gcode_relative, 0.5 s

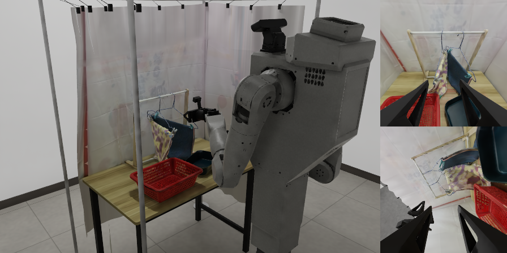R 566 -166 274, 99 17 -2, -7 35 -93, 54. L 694 -63 401, 98 -1 -21, -1 -100 0, 65. Base. Camera -729 1133 1005, 72 -61 -34, -65 -76 0

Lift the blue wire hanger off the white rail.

T1 G91 G1 X22.4 Y9.6 Z-12.1 A7.5 B0.9 C1.1 S49.8
T2 G91 G1 X51.6 Y-28.4 Z-22.2 A0.6 B1.5 C2.9 S61.6
